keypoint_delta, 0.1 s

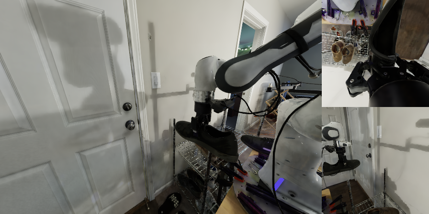R 193 262 410, 0 100 1, -79 1 -61, 80. Camera 525, -1 27 96, 100 4 0

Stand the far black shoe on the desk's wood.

R510533417468501472530499521
